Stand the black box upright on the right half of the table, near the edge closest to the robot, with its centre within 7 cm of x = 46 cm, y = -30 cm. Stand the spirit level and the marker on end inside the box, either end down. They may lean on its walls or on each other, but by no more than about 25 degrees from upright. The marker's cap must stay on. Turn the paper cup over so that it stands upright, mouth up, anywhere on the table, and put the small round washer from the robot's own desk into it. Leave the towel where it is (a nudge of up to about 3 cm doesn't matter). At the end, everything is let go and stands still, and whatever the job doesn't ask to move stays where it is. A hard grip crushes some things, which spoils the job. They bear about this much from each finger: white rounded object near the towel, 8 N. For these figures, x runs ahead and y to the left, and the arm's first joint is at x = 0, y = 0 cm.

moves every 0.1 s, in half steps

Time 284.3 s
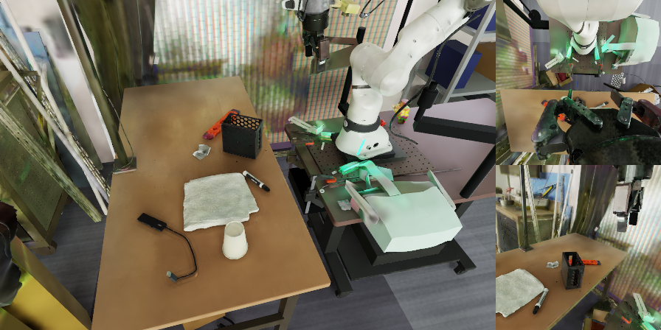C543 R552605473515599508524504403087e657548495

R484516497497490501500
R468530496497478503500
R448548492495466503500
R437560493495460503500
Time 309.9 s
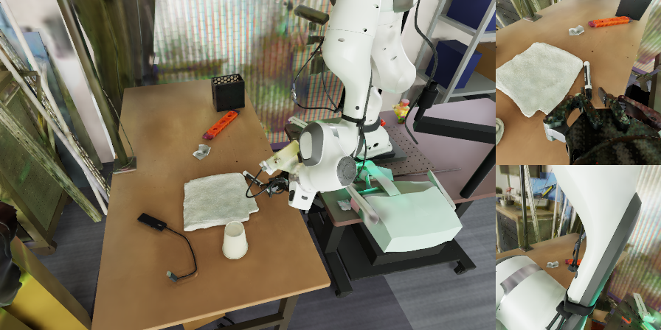C543 R514685422450569552572499570038e576546456

R493530496
R494526494
R494524494
R494524494
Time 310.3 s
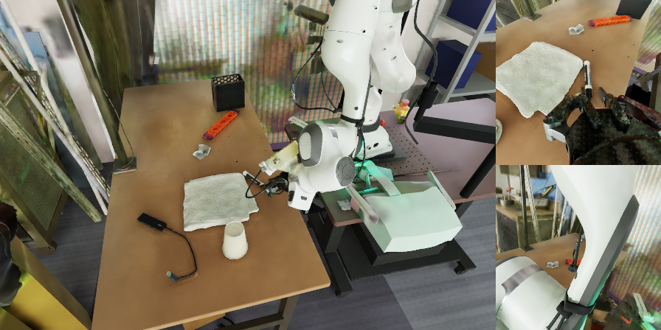C543 R514686423450570552572499570038e575546456

R495522494
R495516494
R497508491
R497502491
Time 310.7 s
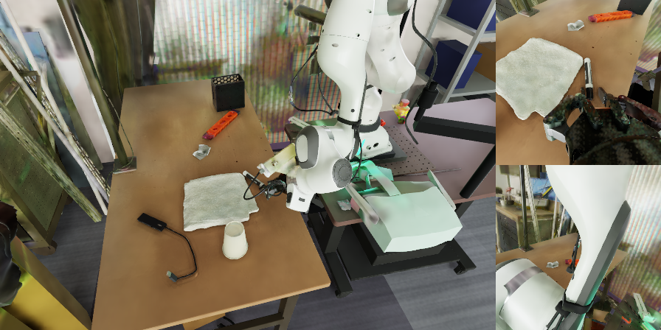C543 R514689423451571551572499569038e573547455

R499498491
R499496496
R500496500
R501496504
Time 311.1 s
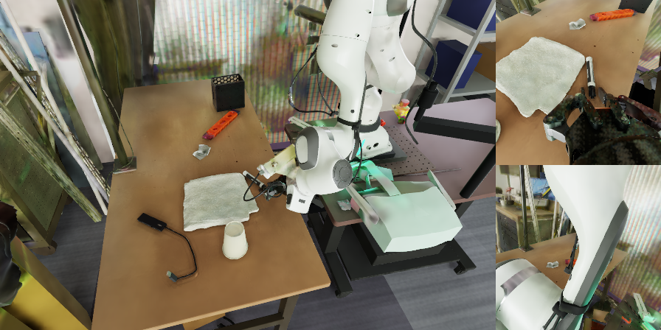C543 R513689421451571551572500569038e573548455

R501496504
R501496504
R501496504
R501496504
R501498504
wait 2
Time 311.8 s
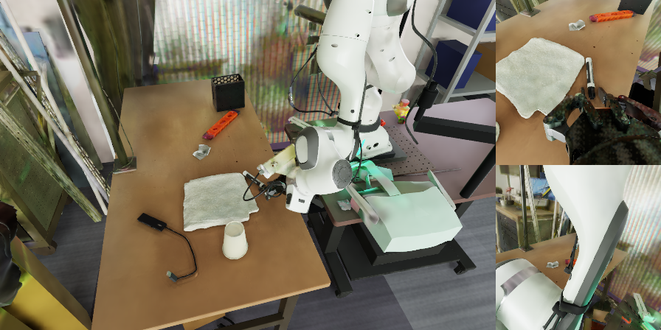C543 R513689422451571551572499569038e573548455

hold
R502498501500498500462
R502498501500498500462
R502498501500498500464
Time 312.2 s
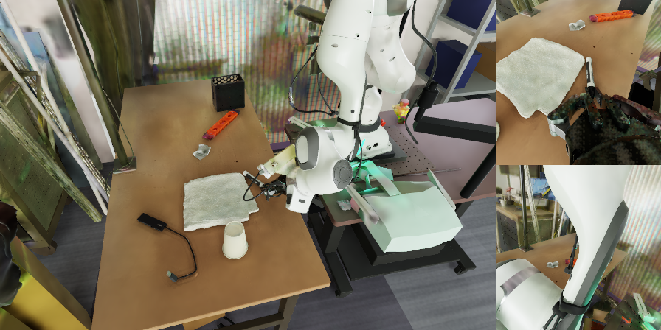C543 R513689422451570551572499569018e573548455

R501498503500500500481
R499498502500500500483
R499498502500500500483
R499498502500500500483
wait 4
R499464504
R498428506497500501490
R493404527491508501490
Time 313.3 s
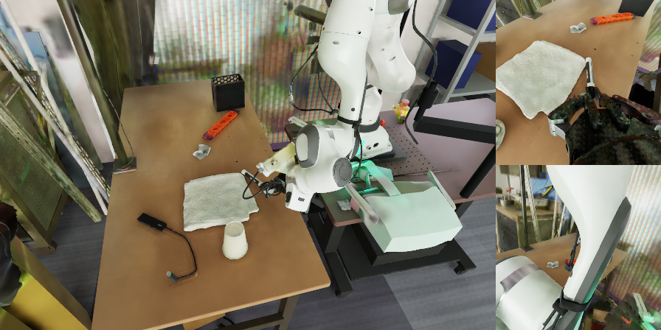C543 R512686422450570551572501569017e575546457

R493390548485516501490
R493398569478522503490
R492416577474524502490
R493432580470526501490
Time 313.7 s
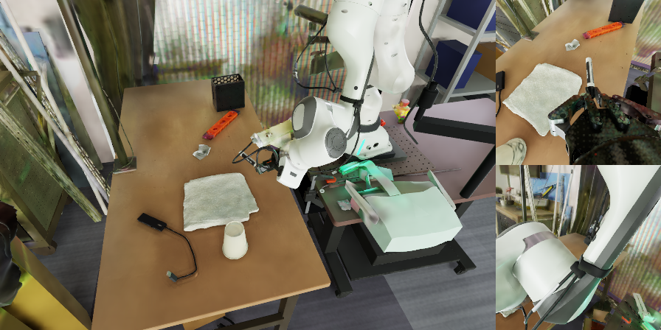C543 R508671431453572550579509561017e585538467

R494440578470526501490
R491444573468526502490
R490442570468526502490
R489442568468526502490
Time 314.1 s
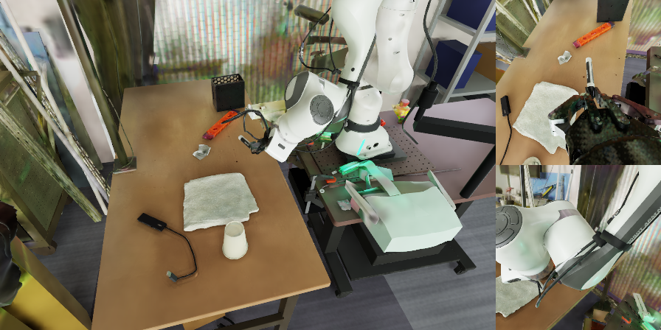C543 R505664442457577547585517549017e594534475

R487438567467526504490
R486438565467526504490
R486440565467526506490
R484442564465526506490
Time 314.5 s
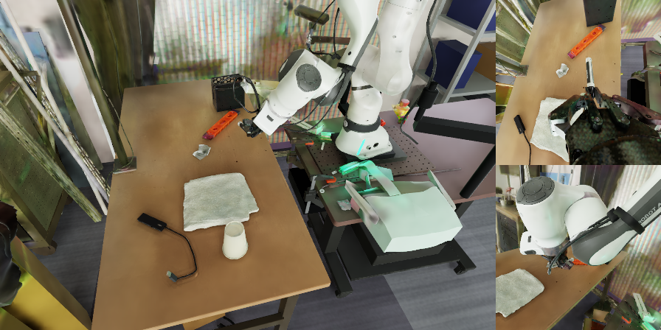C543 R501655455461582543591526532017e604532483

R484442564465526506490
R481444565465526506490
R479444565464526507490
R477446564464526507490
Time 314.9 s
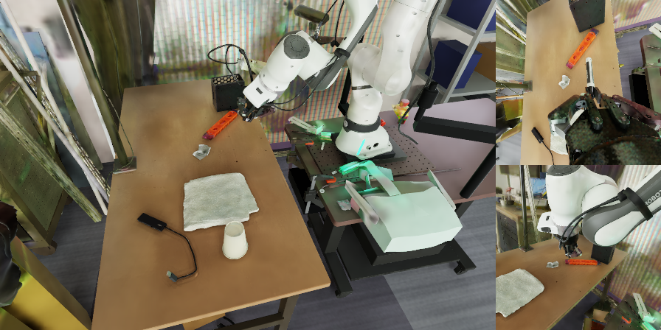C543 R498648467465586536594533514017e612532488

R477448566464526507490
R475450565463528509490
R474450567463528509490
R472452567463528509490
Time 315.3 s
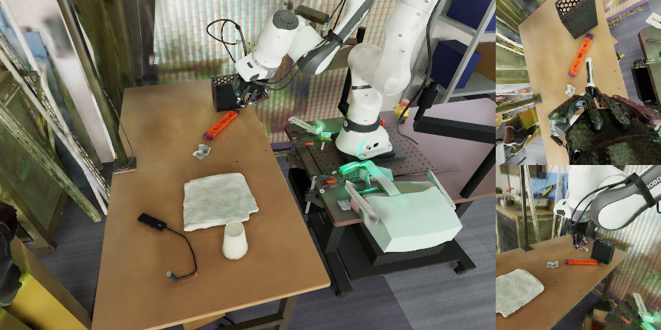C543 R494641479467590528593536494017e618532492

R472452569463528509490
R467452569465528512490
R463452570465528512490
R458452573465530512490
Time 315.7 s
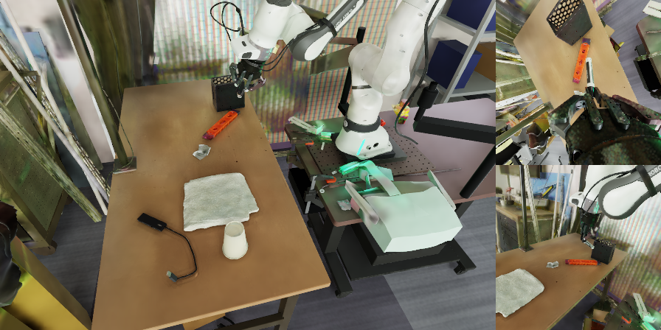C543 R492637491467592519589538474017e621533496

R455452574465530512490
R452454577465530512490
R452456579465530512490
R449458580467530512490
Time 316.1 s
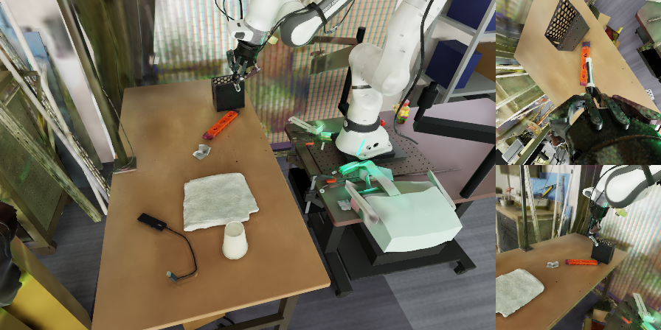C543 R488633502466593511583536456017e622533498

R449462582467532512490
R444466583467532512490
R442470584467532511490
R437476587467532511490
